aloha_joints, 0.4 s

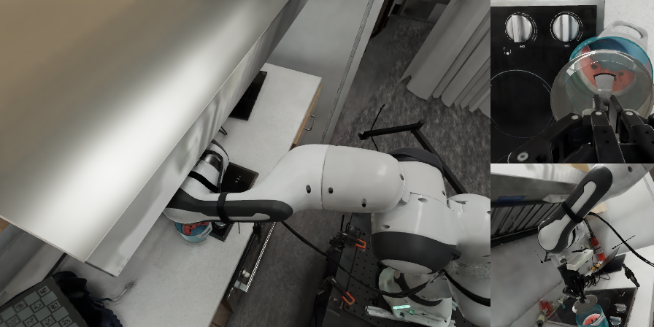R joints 20 35 -13 -75 8 109 6, 711 123 334, 0 0 -100, -1 100 0, 11. Camera 410 357 1065, 24 -51 -83, -90 -43 0
[0.341, 0.607, -0.235, -1.314, 0.137, 1.902, 0.101, 0.13]

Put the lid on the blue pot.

[0.356, 0.591, -0.234, -1.361, 0.138, 1.936, 0.109, 0.00]
